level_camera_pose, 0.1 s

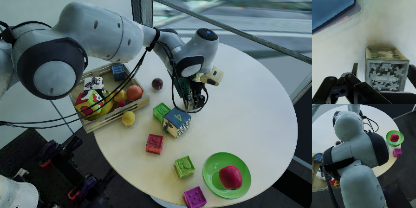R 156 725 545, 0 100 0, -28 0 96, 78. Camera 758, 0 81 59, 100 0 0
R539681386500600500472500596078

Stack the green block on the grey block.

R539681386500600501472500596078
